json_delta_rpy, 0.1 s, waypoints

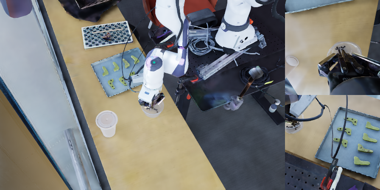R 511 159 26, -1 -2 -100, -100 7 1, 12. Camera 849 869 1241, -22 -54 -82, -93 38 0

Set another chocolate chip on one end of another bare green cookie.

{"arm": {"position": {"x": 3.5, "y": 3.2, "z": -5.6}, "rotation": {"roll": 0.8, "pitch": -0.6, "yaw": 0.1}}}
